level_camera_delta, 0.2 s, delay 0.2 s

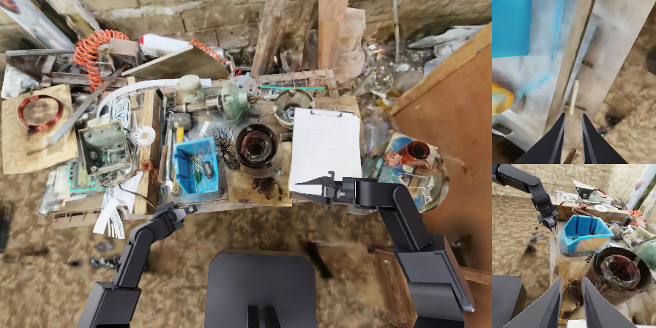R 148 619 88, -92 38 12, 6 -18 98, 22. L -270 890 42, 1 94 34, 37 31 -88, 18. Camera 885, 0 97 25, 100 0 0

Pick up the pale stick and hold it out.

R492500501500499500501 L500500500500500500499
